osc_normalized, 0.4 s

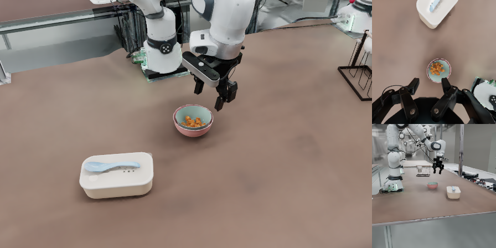R 461 -8 164, -18 -9 -98, -89 -41 20, 64. Camera 1192 -369 791, -69 28 -66, 37 93 0

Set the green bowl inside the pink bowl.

[-0.002, -0.001, -0.002, 0.000, 0.000, 0.000, -1.00]
